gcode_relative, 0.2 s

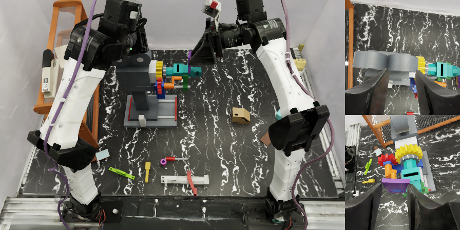R 385 -36 347, 6 96 -29, 96 -13 -24, 37. L 380 134 406, 86 2 -51, 9 -99 11, 37. Camera -172 -4 921, 52 4 -85, 2 -100 -4

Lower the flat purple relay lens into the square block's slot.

T1 G91 G1 X3.2 Y7.5 Z-1.1 A0.1 B-2.4 C1.2 S0.0
T2 G91 G1 X0.0 Y0.0 Z0.0 A0.0 B0.0 C0.0 S37.0
